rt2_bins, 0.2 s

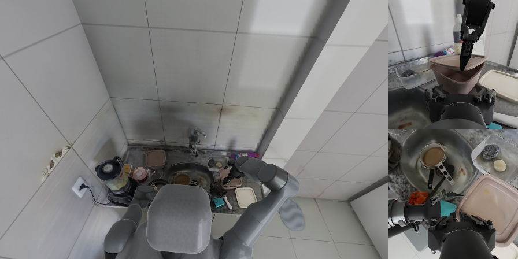R 467 -276 263, 2 26 -97, 69 -70 -17, 12. L 482 -279 196, 69 -62 -37, -67 -74 0, 88. Camera -97 -69 1400, 69 3 -72, 7 -100 3

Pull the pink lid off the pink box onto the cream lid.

0 129 128 129 126 125 129 255 125 131 130 128 128 128 0
